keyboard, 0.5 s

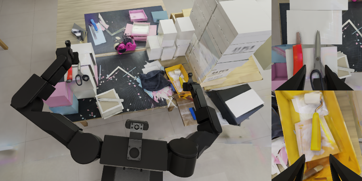R 424 1161 640, -5 83 55, 100 2 8, 44. L -377 855 634, -5 94 34, 99 -1 15, 34. Camera 1266, 1 89 46, 100 -2 0

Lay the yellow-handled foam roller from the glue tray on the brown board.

R> f21 w7 x1
